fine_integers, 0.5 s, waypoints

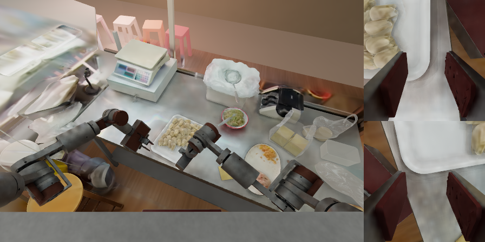R 439 -26 107, 25 8 -97, 77 -62 14, 34. L 525 183 88, -4 -46 -89, -85 48 -21, 33. Base. Camera 62 0 960, 59 0 -81, 0 -100 0
43927,-2568,10717,27721,13506,4044,3435,52514,18313,8778,13672,-24637,5740,3337,0,0,0

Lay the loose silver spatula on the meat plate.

43902,-3108,11107,27813,13319,3952,3404,52506,18478,9018,13669,-24644,5738,3394,-2,0,-1
